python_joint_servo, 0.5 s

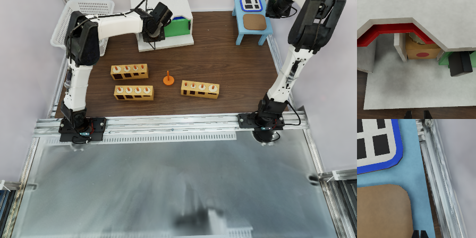R joints -12 116 100 -41 -1 0, 508 -507 142, 52 -11 -85, -20 -98 0, 0. L joints -46 129 107 -40 -33 -44, 442 84 97, 66 11 -74, 14 -99 -2, 10. Camera -291 -23 746, 39 -1 -92, -3 -100 0
right.servo_j([-0.208, 2.033, 1.743, -0.715, -0.009, 0.005])
right.gripper.move(0.000)
left.servo_j([-0.798, 2.259, 1.863, -0.694, -0.583, -0.775])
left.gripper.move(0.010)

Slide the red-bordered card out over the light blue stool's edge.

right.servo_j([-0.227, 2.047, 1.710, -0.640, -0.033, -0.019])
left.gripper.move(0.009)
